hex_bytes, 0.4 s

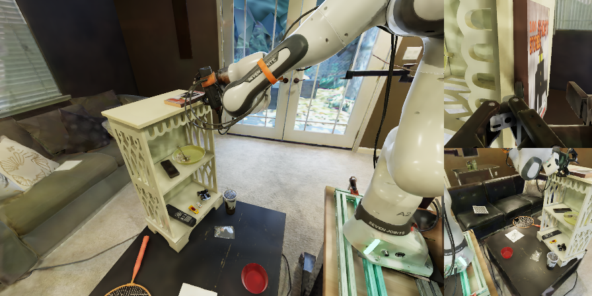R -121 191 769, -76 37 54, -30 -93 23, 48. Camera 967, -2 52 86, 100 4 0

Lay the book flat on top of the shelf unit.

8058156BC8008008006E0
